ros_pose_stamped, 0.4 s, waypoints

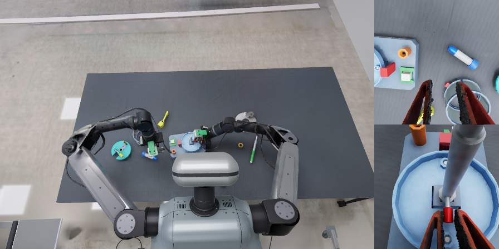R 406 2 89, -8 70 -71, 99 11 0, 8. L 341 217 217, -14 -2 -99, -17 98 0, 23. Camera 23 44 1189, 40 1 -92, -3 -100 -2
right_pose: {position: {x: 0.4059, y: 0.0023, z: 0.0892}, orientation: {x: -0.615, y: -0.691, z: -0.254, w: 0.282}}
right_gripper: {position: 0.0081}
left_pose: {position: {x: 0.3410, y: 0.2167, z: 0.2172}, orientation: {x: 0.088, y: -0.994, z: 0.006, w: 0.071}}
left_gripper: {position: 0.0228}

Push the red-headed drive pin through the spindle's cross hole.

right_pose: {position: {x: 0.4038, y: 0.0091, z: 0.0883}, orientation: {x: -0.615, y: -0.692, z: -0.252, w: 0.283}}
right_gripper: {position: 0.0000}
left_pose: {position: {x: 0.3411, y: 0.2167, z: 0.2172}, orientation: {x: 0.088, y: -0.994, z: 0.006, w: 0.071}}
left_gripper: {position: 0.0226}
